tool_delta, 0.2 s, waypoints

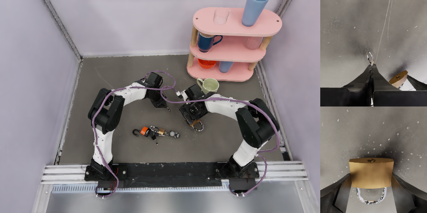R 136 941 437, -22 95 23, 81 5 58, 66. L -8 941 523, 37 90 24, 80 -44 41, 1. Camera 975, -3 88 48, 100 4 0

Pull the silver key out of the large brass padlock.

R510511510492505500459 L498494503503501500499
